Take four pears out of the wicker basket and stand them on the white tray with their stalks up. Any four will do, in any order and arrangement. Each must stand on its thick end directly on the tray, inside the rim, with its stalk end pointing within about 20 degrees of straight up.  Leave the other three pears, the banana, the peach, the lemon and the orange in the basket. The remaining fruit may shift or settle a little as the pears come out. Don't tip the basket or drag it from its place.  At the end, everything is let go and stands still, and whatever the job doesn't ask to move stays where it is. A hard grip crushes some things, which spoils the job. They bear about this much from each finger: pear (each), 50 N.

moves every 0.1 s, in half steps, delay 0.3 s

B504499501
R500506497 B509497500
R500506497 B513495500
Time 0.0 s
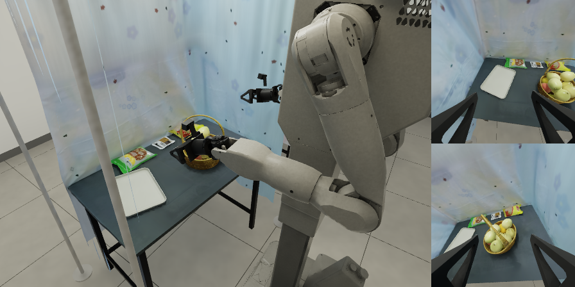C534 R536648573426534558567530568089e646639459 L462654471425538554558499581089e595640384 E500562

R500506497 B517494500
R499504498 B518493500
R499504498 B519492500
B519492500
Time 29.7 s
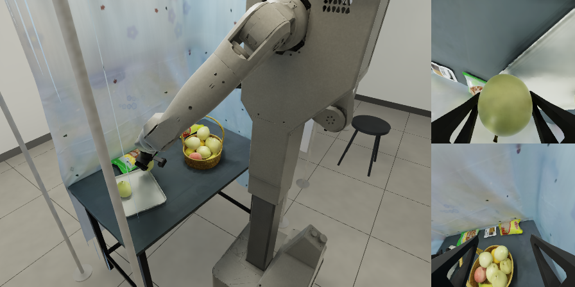C534 R508648616426534557567530568089e618639501 L407730539483591537461529412077e460621439 E500562

L475508503
L485516506503498500500
L487518509503496500500
L488514507
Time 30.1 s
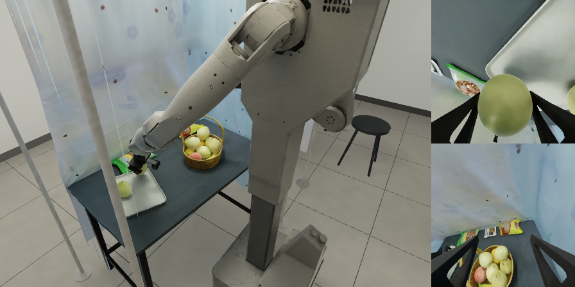C534 R508648616426534557567530568089e618639501 L398734536482591536469530410077e460622444 E500562

L489508505
L490506507
L493506508
L495508511
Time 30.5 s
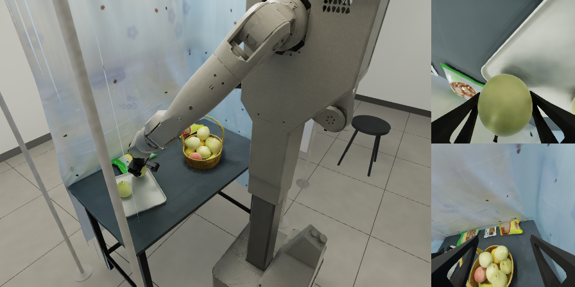C534 R508648616426534557567530568089e618639501 L397738536482591537470530409078e461623447 E500562

L495508511
L497504512
L497498512
L497496510
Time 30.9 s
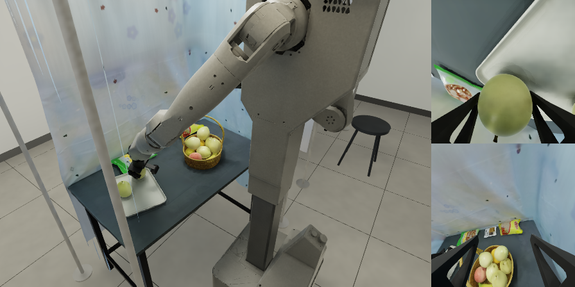C534 R508648616426534557567530568089e618639501 L396741535482591536470530409078e461624449 E500562

L498496507
L496496508
L498496507
L499496506
hold
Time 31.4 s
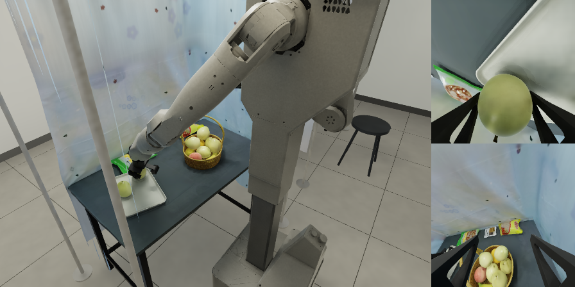C534 R508648616426534557567530568089e618639501 L396741536482591537470531410078e462624451 E500562

hold
hold
L501504492499500498514
L507510485499500498514
L509490481499498498510
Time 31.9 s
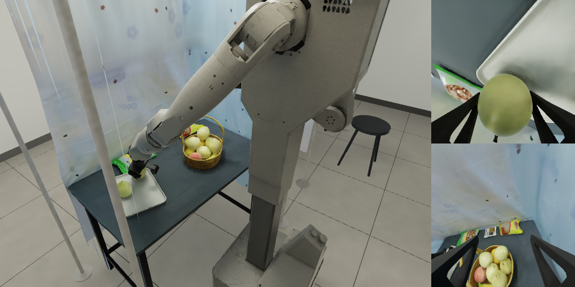C534 R508648616426534557567530568089e618639501 L396741537482591537470531410078e462624451 E500562

L512474479
L513452478495490494500
L516440478491484491500
L529432513489478485500
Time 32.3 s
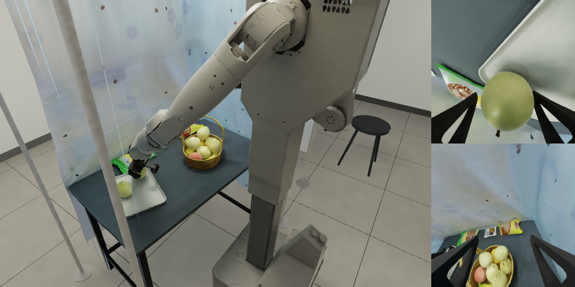C534 R508648616426534557567530568089e618639501 L396739537482591538470531410089e461623449 E500562

L540432538487474482500
L543448563491478484500
L548462576496486488500
L543470573495486489500
